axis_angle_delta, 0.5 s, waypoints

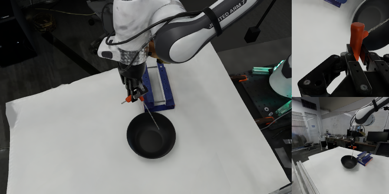R 688 31 184, 8 15 -99, -34 93 12, 19. Camera 745 427 840, -13 -50 -86, -97 25 0

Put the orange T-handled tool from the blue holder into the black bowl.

position: 0.3 2.7 -0.8; rotation: 0.87 0.46 -0.18 6.5; gripper: 0.0
